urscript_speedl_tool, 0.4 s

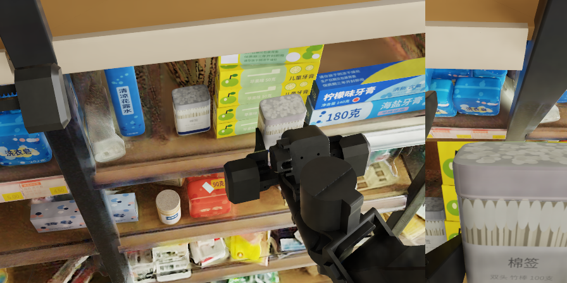R 92 603 411, -22 20 95, 97 -2 23, 53. L -242 446 353, -12 63 77, 99 -1 17, 85. Camera 731, 0 84 55, 100 0 0

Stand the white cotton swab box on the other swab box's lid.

speedl(in_tool([0.007, -0.051, 0.021, 0.09, 0.00, -0.02]), a=5) # right
rq_move(113) # right
speedl(in_tool([0.000, 0.000, 0.000, 0.00, 0.00, 0.00]), a=5) # left
rq_move(2) # left
